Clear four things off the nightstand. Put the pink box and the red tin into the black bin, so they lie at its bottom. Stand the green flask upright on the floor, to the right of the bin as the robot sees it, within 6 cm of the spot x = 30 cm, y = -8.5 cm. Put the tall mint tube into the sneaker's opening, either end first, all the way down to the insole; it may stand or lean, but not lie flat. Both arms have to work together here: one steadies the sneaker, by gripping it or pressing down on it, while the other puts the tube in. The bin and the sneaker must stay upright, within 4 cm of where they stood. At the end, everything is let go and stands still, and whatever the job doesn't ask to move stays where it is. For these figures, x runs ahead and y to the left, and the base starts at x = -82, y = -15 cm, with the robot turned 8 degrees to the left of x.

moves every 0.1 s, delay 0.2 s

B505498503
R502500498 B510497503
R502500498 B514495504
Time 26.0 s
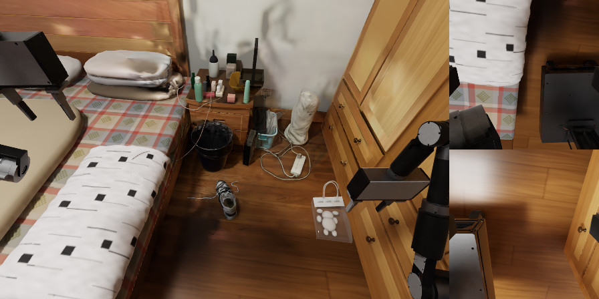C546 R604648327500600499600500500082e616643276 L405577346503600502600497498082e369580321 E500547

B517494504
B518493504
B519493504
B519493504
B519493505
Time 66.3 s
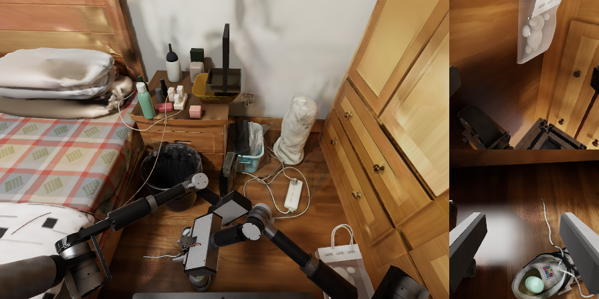C546 R466678313429570507510501599044e594651265 L533700342576561477563422500081e415631299 E500547

B495497478
B495497479
B495497479
B495498479
B495498478
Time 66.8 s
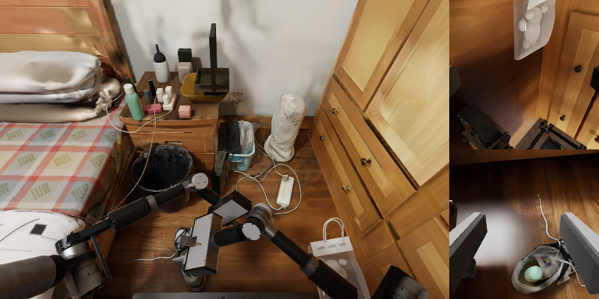C546 R462678309429570508511501599044e590651260 L529700338575561476563422500081e411631296 E500547

B495498478
B495497478
B495497479
B495497479
B495497479
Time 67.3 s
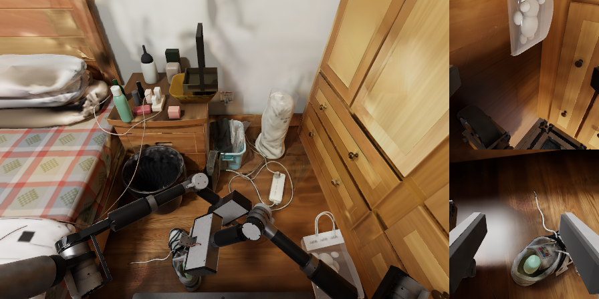C547 R465680309429570507511501599044e593652261 L532702338576561477563422500081e414633295 E500547

B496497479
B496497479
B496497479
B495497479
B495497479
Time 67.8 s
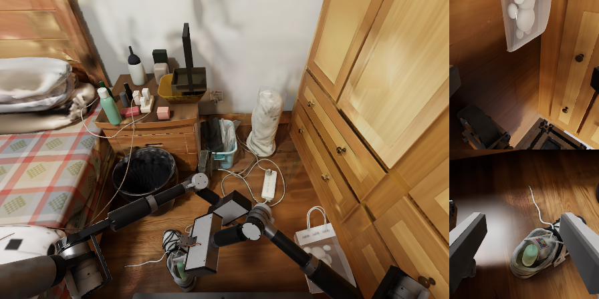C547 R463677306429570507510501600044e591650259 L530700336576561477563422501081e412631292 E500547

B495497478
B495497478
B495497478
B495497479
B495497479
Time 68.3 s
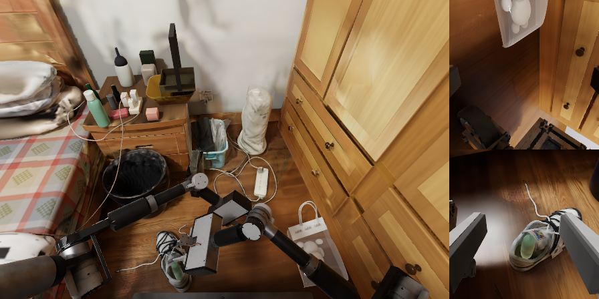C546 R462679310429570507511501599044e591651262 L529701339576561477563422500081e411632296 E500547

B496498479
B496498479
B496497479
B495497479
B495497479
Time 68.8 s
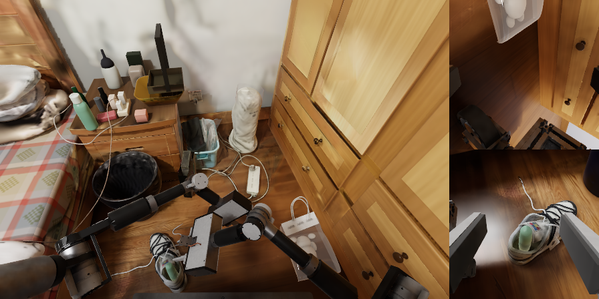C546 R462679310429570507511501599044e591651262 L529701340576561477563422500081e411632296 E500547

B495497479
B495497478
B495497478
B495497479
B496497479
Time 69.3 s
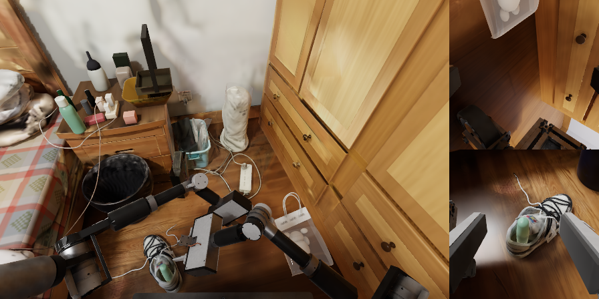C546 R463680310429570507510501599044e592652263 L530702340576561477563422500081e412633297 E500547

B496497479
B496497479
B495497478
B495497478
B495497479
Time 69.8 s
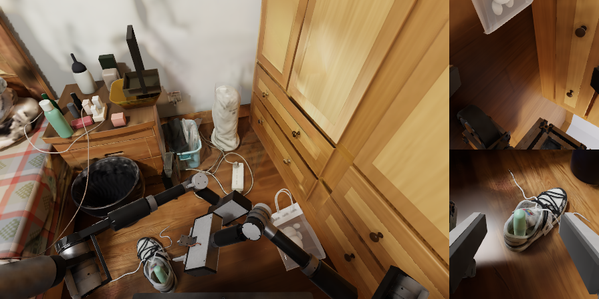C546 R464677309429570507510501599044e593650261 L531699338576561477563422501081e413630295 E500547

B496497479
B496498479
B496498479
B495498479
B495497478
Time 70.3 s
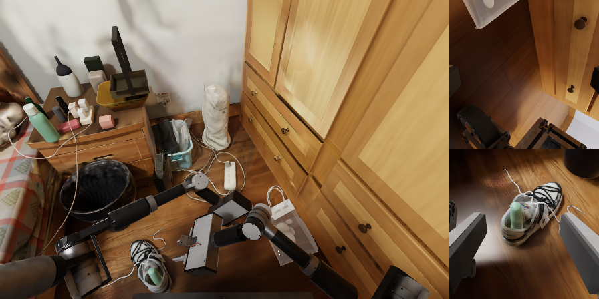C546 R461677311429570507510501599044e589650263 L527699340576561477563422501081e410630297 E500547

B495497478
B495498478
B495498479
B495498479
B495498479
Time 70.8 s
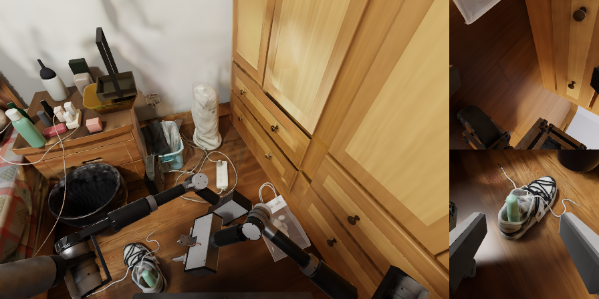C546 R466682305429570507510501599044e594655257 L532704334576561477563422501081e414635291 E500547

B495498479
B495498478
B495498479
B498500479
B501501479
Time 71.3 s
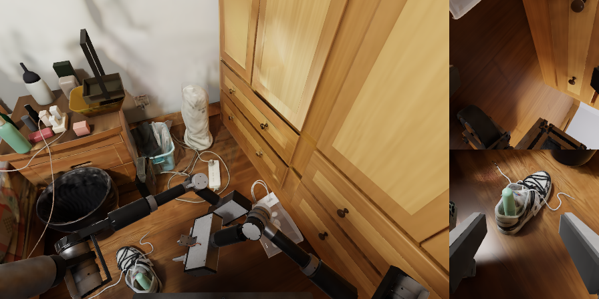C546 R465677308429570506509501600044e594650262 L532699338576561478563422501081e414630294 E500547

B503502479
B505503479
B506503479
B507504479
B507503480
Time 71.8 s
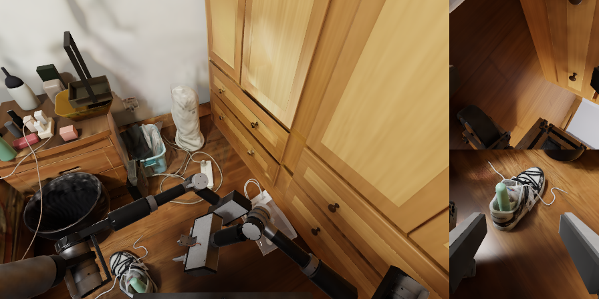C546 R469677309429570506509501600044e598649263 L535699340576561478563422501081e418630295 E500547

B508503480
B508503480
B508503479
B508503479
B508503479
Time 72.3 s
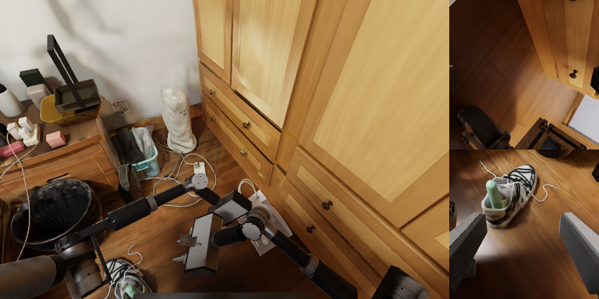C546 R465675311429570507510501600044e593648264 L531698341576561478563422501081e414628297 E500547

B508502479
B508502480
B507502480
B507503480
B507503480
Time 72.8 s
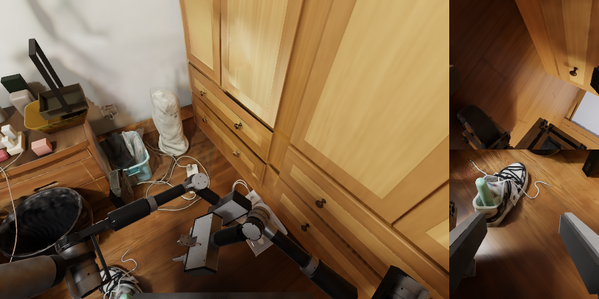C546 R461680310429570507510501599044e590652262 L528702340576561477563422501081e410633296 E500547

B508503479
B506502485
B505501490
B503500495
hold
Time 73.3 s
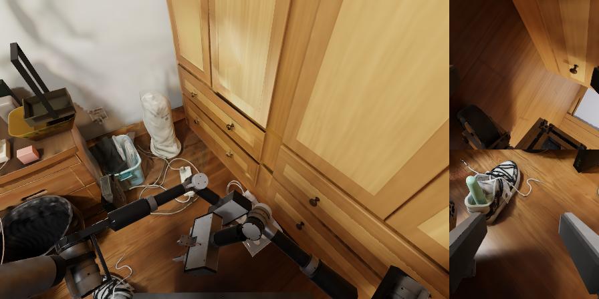C546 R464679309429570507511501599044e593651261 L531701338576561477563422500081e413632295 E500547

hold
hold
E672482
E672482
E629492
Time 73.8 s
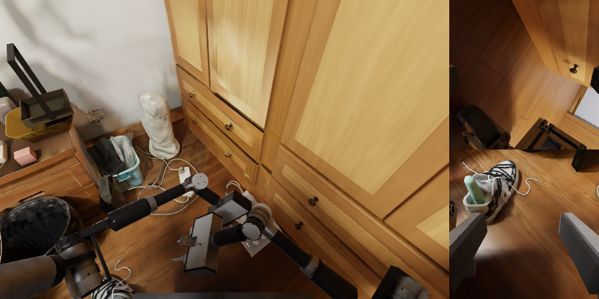C546 R464679308429570507510501599044e592651261 L531701338576561477563422500081e413632295 E503546

E558499
E513500
hold
hold
L501498502e500499500
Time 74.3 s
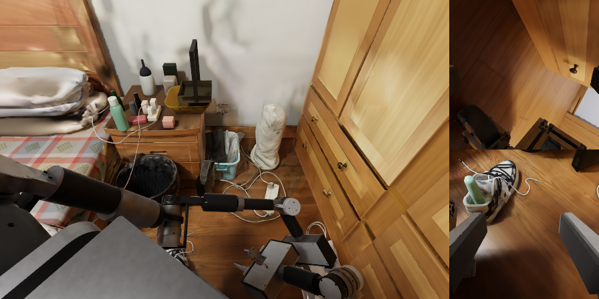C543 R514679318445570546565501576044e593652206 L586702305549561438552422465081e464633336 E534543

L502496508502500499500e499500500
L504492516504499498500e497501500
L506487524506499496500e496501501
L507483534508498495500e495502500
L506480544510497495500e493503500
L505476554512496494500e493503500
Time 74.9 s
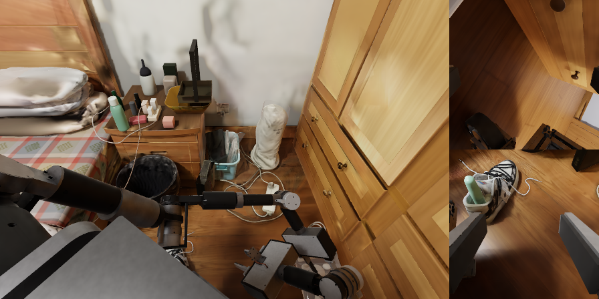C543 R514679318445570546565501576044e593652206 L588698313552564444549423459081e463633336 E534543

L503473564514494494500e492504500
L497472575515492495500e491504499
L490469585517490495500e490504499
L482465594519488496500e489505498
L470463602519485498500e490505498
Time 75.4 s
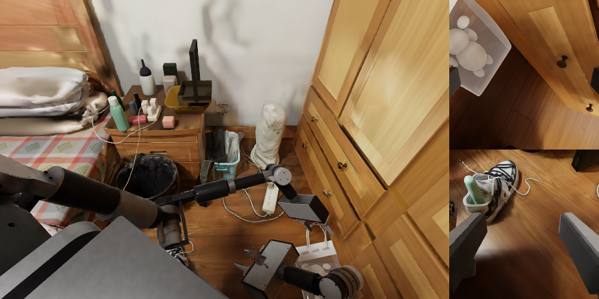C543 R514679318445570546565501576044e593652206 L588685347564570467547431445081e459635336 E534543

L457461607519482500500e490505498
L441459610520480501500e489505497
L426457609520478503500e489505497
L409457605518475505500e489505497
L395457594516473505500e490505496
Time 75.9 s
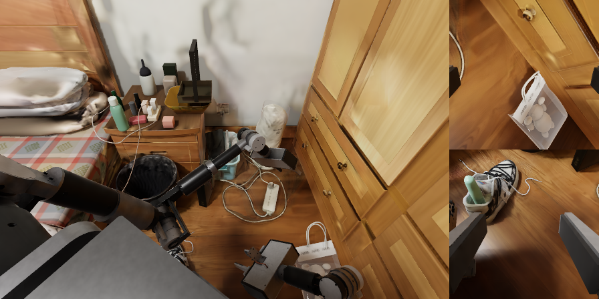C543 R514679318445570546565501576044e593652206 L565665403566573516566454441081e453638334 E534543

L382458582515472506500e490505495
L369459569514470508500e490505495
L362460553512469509500e491504495
L360463535510470509500e491504495
L361465518509470508500e492504495
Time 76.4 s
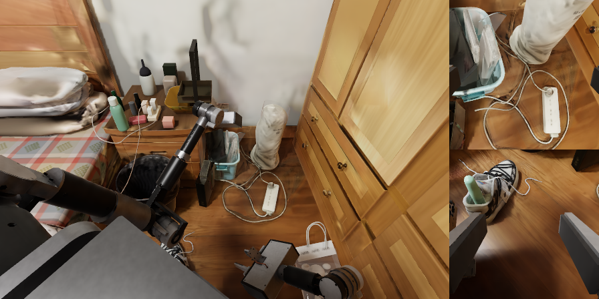C543 R514679318445570546565501576044e593652206 L503643449534568565594479474081e448641332 E534543

L367468502507471508500e493504495
L378472488505473507500e494503496
L391475479504475506500e494503496
L405479473503477505500e495502496
L421482471502480504500e496502497
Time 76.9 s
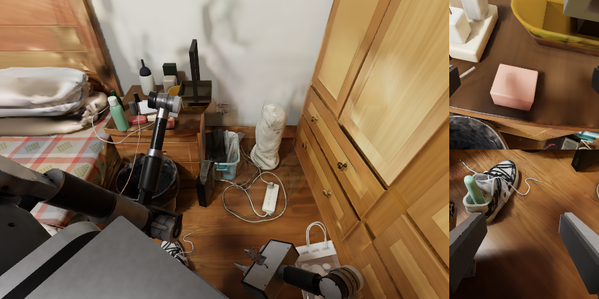C543 R514679318445570546565501576044e593652206 L433626453484560579597494525081e444643330 E534543

L439486474502485504500e497501497
L458490480501489503500e498501497
L477496487500494501500e499500499
L492498496e500500499
L498499499
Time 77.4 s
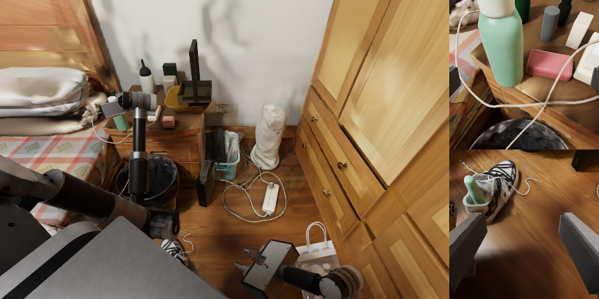C543 R514679318445570546565501576044e593652206 L399619440457555571586500552081e442644329 E534543

hold
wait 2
L492504509500502501500e495499502
L474512526499508501500e484499508
L457516534500510501500e475497514
L459510525502506500500e478498511
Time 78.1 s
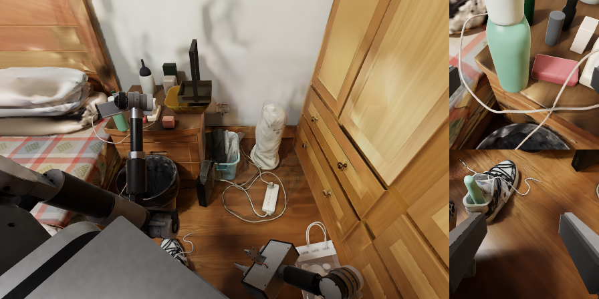C543 R514679318445570546565501576044e593652206 L396621443459555573587500549081e441644329 E534543

L480504509e490498505
L495500501
hold
hold
hold
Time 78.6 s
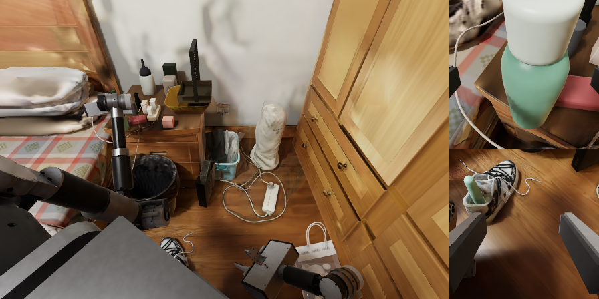C543 R514679318445570546565501576044e593652206 L383625451465554576591500542081e434643333 E534543

L499502506
L498505511499501500500
L499506512
L498505512
L498505510
L498503506
L499502504
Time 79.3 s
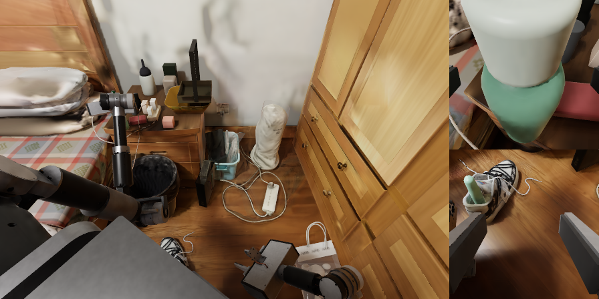C543 R514679318445570546565501576044e593652206 L383627457466555576591501541081e433643335 E534543

L499501502500500500460e505498502
L499500500500500500460e506498501
L500499500500500500460
L500499500500500500460
L500499500500500500460
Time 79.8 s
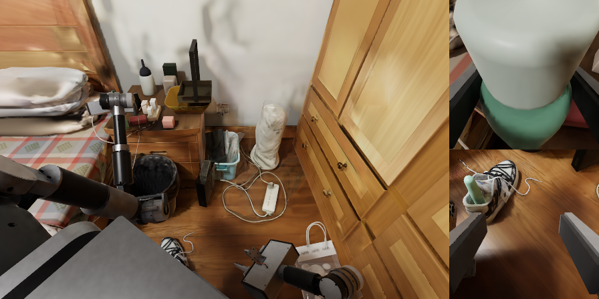C543 R514679318445570546565501576044e593652206 L382628458465554576591501541049e433642336 E534543

L500500500500500500460
L501485500
L500469500
L509460489
L518456478
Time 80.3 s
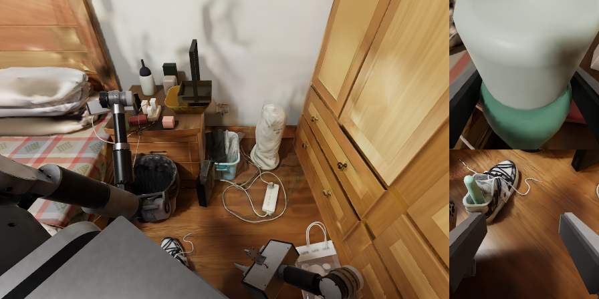C543 R514679318445570546565501576044e593652206 L383625458466556576591501541049e434641337 E534543

L525460471
L527464468
L516480481e520493502
L506493497e512496501
L501500500
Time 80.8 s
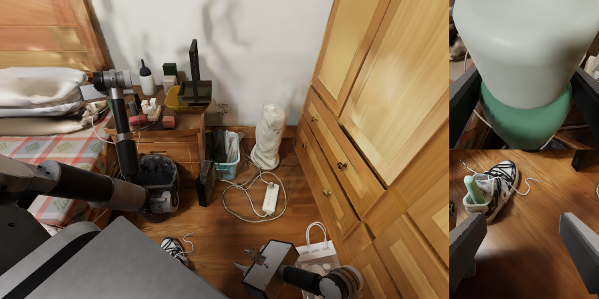C543 R514679318445570546565501576044e593652206 L391605445465555576591501541049e440637342 E534543

hold
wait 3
L503501501e498501499
L511505502499500501490e494505495
L522512502498500503490e489510489
L533520502497501505490e485515483
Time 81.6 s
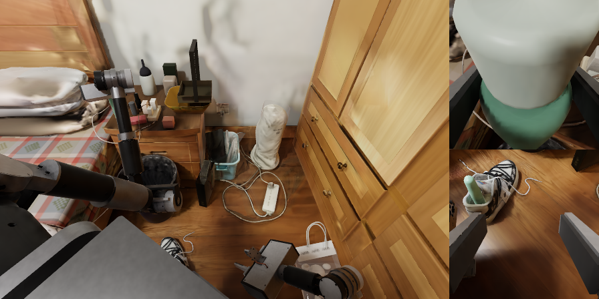C543 R514679318445570546565501576044e593652206 L394605445466555576591501541049e442637341 E534543

L543529500497501506490e481518478
L551538496497501506490e477520474
L557548489497502507490e474520470
L560555480498503507490e473520467
L561561471498504507490e473518465
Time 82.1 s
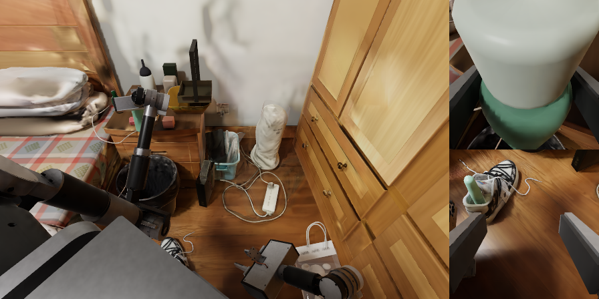C543 R514679318445570546565501576044e593652206 L415620444461555574591510541049e433645331 E534543

L559564463499505506490e473515465
L556565456499506504490e474513465
L549562450499506503490e476510467
L541554450499505502490e480507470
L533545454499505501490e484505475
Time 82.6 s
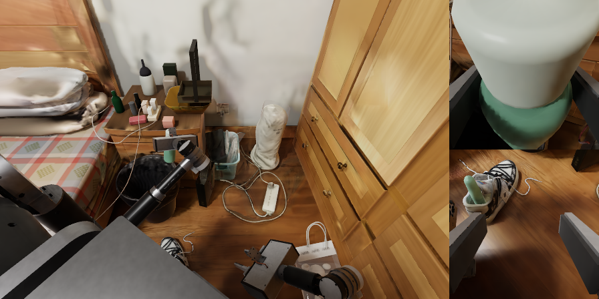C543 R514679318445570546565501576044e593652206 L445652426461553576592518534049e420653313 E534543

L524533464500505501490e487503481
L514520477500503501490e492501488
L504507491e497500496
hold
hold
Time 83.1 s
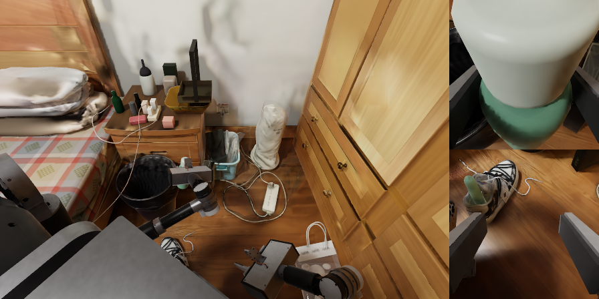C543 R514679318445570546565501576044e593652206 L459670407466552578594520528049e413656303 E534543

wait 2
L501502500e500499500
L506511501500500499490e499499502
L511522503501501498490e498499504
L514532504502501498490e497499505
L516542503502501497490e497498507
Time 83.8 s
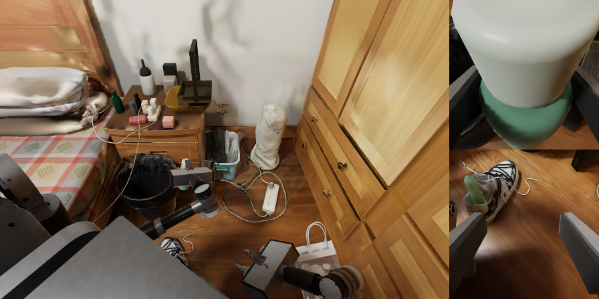C543 R514679318445570546565501576044e593652206 L460673408466552578594518528049e412655303 E534543

L516551502502501497490e496498508
L511558500502501497490e496498509
L506561498501501496490e495497509
L500564496500500496490e495497510
L494564494500500497490e496497510
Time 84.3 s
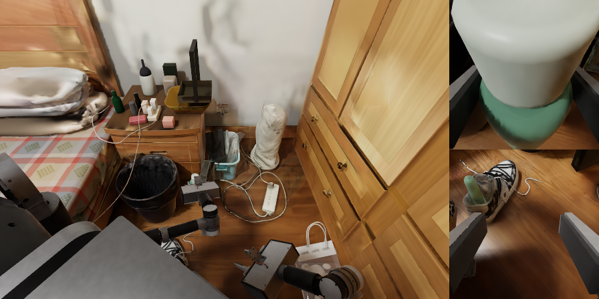C543 R514679318445570546565501576044e593652206 L467700409471551581596510528049e411655307 E534543

L487560494500500497490e495497509
L482555493499499497490e495497508
L480549493499499498490e497497507
L481538495500499498490e498498506
L484527496500499499490e498498505
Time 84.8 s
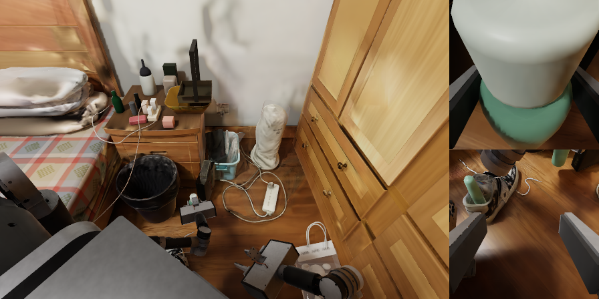C543 R514679318445570546565501576044e593652206 L462732405474554580596503529049e408654312 E534543

L490515498e499499503
L496506500e500499501
hold
hold
hold
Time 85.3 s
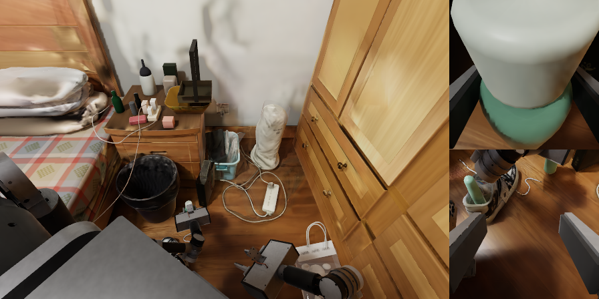C543 R514679318445570546565501576044e593652206 L457742404474554580595502530049e408653314 E534543

hold
L500500500
L500501500
L500502500
L500502500499500499490
L500502500
L500502500
L500502500
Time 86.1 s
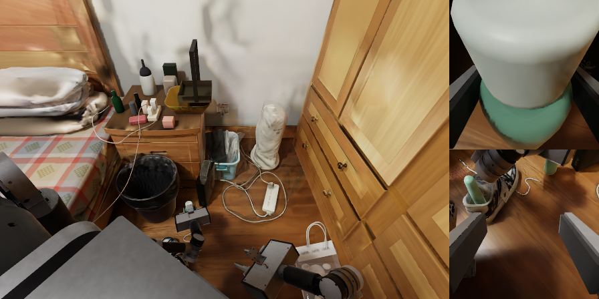C543 R514679318445570546565501576044e593652206 L457743404475555580595501530049e408653314 E534543

L500502500
L500502500
L500502500
L500503500
L500502500
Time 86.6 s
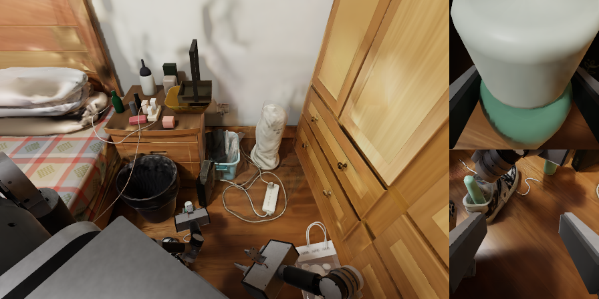C543 R514679318445570546565501576044e593652206 L456744404474555580595501530049e408653314 E534543

L501502500
L500502500
L500502500
L500502500
L501502500
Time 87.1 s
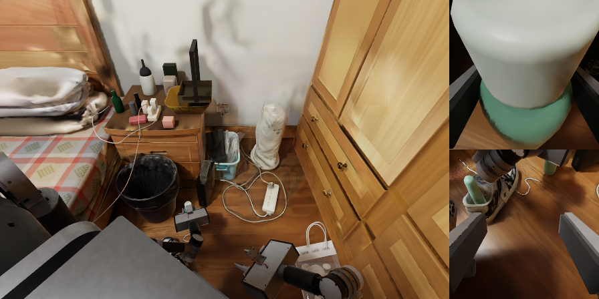C543 R514679318445570546565501576044e593652206 L456745405474555580595501530049e409653314 E534543

L500502500
L500503500
L500500500
L500500500
hold
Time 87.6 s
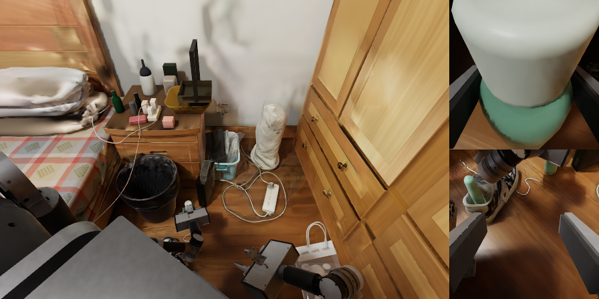C543 R514679318445570546565501576044e593652206 L456745406474554580595501530049e409653315 E534543

hold
L500500500500500500529
L500500500500500500529
L500500500500500500519
hold
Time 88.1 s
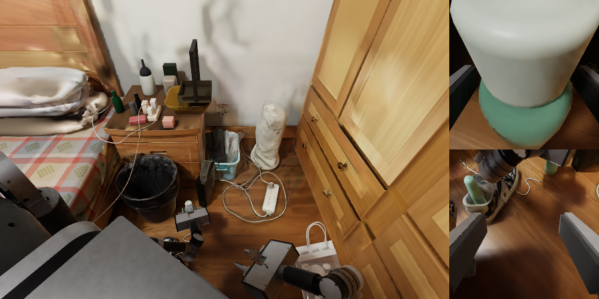C543 R514679318445570546565501576044e593652206 L456745406474554580595501530068e409653315 E534543

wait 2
L502477494
L504454488
L504446488
L503446491
L501447493
